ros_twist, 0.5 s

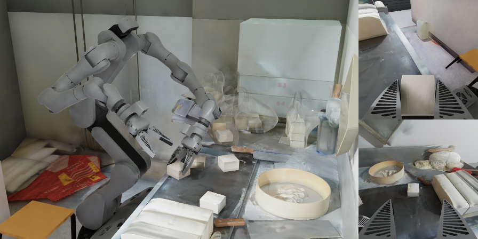R 403 -470 236, 81 -17 -56, -21 -98 0, 118. L 398 -294 59, -32 -64 -70, -89 45 0, 90. Camera 934 -1729 861, -32 88 -34, 94 34 0

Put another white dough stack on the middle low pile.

right_twist: {linear: {x: 0.000, y: 0.000, z: 0.000}, angular: {x: 0.00, y: 0.00, z: 0.00}}
right_gripper: {position: 0.120}
left_twist: {linear: {x: 0.002, y: 0.000, z: 0.000}, angular: {x: 0.00, y: 0.00, z: 0.00}}
left_gripper: {position: 0.060}
